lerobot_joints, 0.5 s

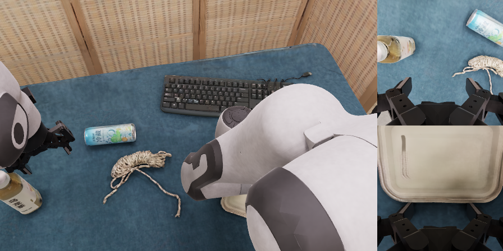R joints 23 19 -13 -147 17 165 72, 436 -196 8, 0 0 -100, -84 54 0, 85. L joints 15 -6 -18 -136 -2 131 -67, 484 228 219, 0 0 -100, 36 -93 -1, 85. Camera 115 -21 879, 51 -11 -86, -21 -98 0
{"right_j1.pos": 23.0, "right_j2.pos": 19.5, "right_j3.pos": -13.2, "right_j4.pos": -147.1, "right_j5.pos": 17.2, "right_j6.pos": 165.3, "right_j7.pos": 72.2, "right_grip.pos": 100, "left_j1.pos": 14.9, "left_j2.pos": -5.7, "left_j3.pos": -17.8, "left_j4.pos": -136.3, "left_j5.pos": -2.2, "left_j6.pos": 130.9, "left_j7.pos": -67.0, "left_grip.pos": 100}

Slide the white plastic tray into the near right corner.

{"right_j1.pos": 18.2, "right_j2.pos": 16.6, "right_j3.pos": -12.5, "right_j4.pos": -152.5, "right_j5.pos": 17.1, "right_j6.pos": 168.5, "right_j7.pos": 64.9, "right_grip.pos": 100, "left_j1.pos": 10.3, "left_j2.pos": -4.7, "left_j3.pos": -22.2, "left_j4.pos": -138.1, "left_j5.pos": -2.9, "left_j6.pos": 136.7, "left_j7.pos": -69.7, "left_grip.pos": 100}
